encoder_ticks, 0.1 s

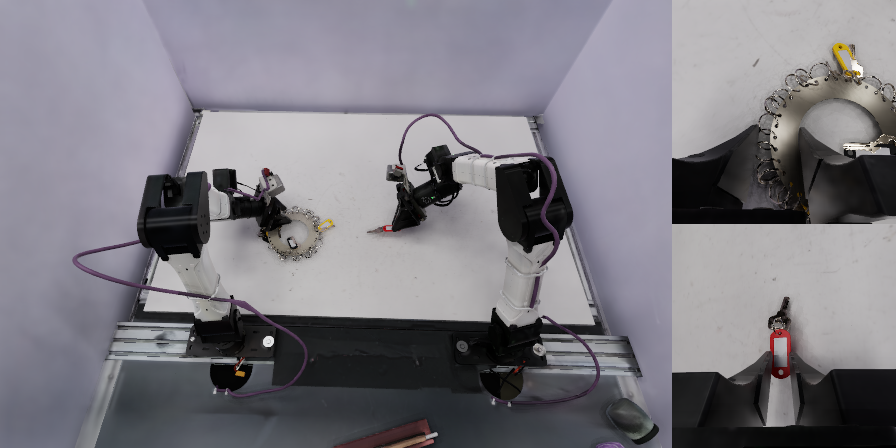R joints 16 118 75 -41 -55 -55, 313 -84 44, -18 80 -57, 91 -8 -40, 20. L joints 7 107 42 8 58 49, 355 219 21, 39 -80 -45, -89 -46 4, 44. Camera -186 41 880, 51 3 -86, 3 -100 -2
2234,3395,2899,1577,1426,1427,20,2123,3266,2531,2139,2704,2606,44

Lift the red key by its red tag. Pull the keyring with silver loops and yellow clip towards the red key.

2210,3343,2887,1543,1388,1493,8,2058,3267,2505,2294,2671,2481,40
